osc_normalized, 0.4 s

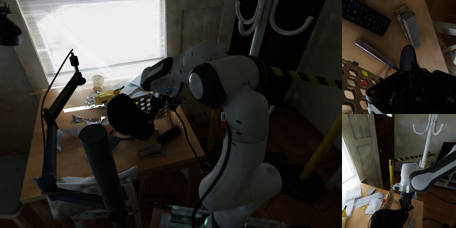R 422 382 169, -24 30 -92, -95 13 30, 2. Camera -404 153 986, 74 11 -66, 14 -99 0

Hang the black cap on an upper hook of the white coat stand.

[-0.205, -0.028, 0.537, 0.005, -0.069, -0.066, 1.00]
